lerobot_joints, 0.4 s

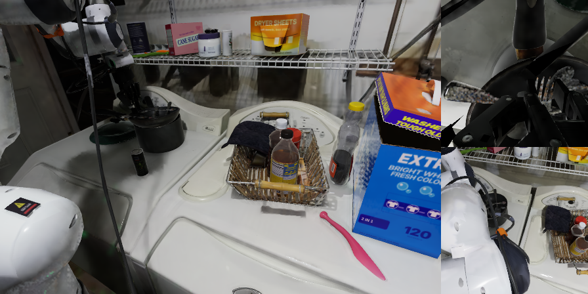R joints 19 19 17 -98 -14 116 110, 553 343 153, 7 -8 -99, 93 38 3, 23. Camera -18 -371 463, 74 45 -51, 49 -87 -6
{"j1.pos": 19.1, "j2.pos": 18.6, "j3.pos": 16.9, "j4.pos": -97.9, "j5.pos": -13.7, "j6.pos": 116.2, "j7.pos": 110.3, "grip.pos": 27}

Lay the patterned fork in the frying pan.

{"j1.pos": 19.6, "j2.pos": 20.4, "j3.pos": 16.3, "j4.pos": -98.3, "j5.pos": -15.7, "j6.pos": 119.9, "j7.pos": 112.7, "grip.pos": 0}
